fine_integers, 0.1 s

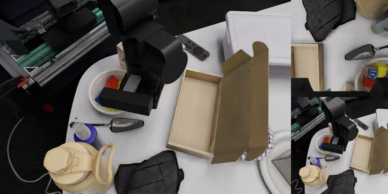R 407 -41 129, 22 -16 -96, -89 -44 -13, 39. Camera 563 -229 582, -30 34 -89, 75 67 0
40675,-4125,12900,26118,-16519,4288,3911

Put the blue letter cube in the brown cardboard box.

36717,-5817,14370,24976,-16835,4213,3893
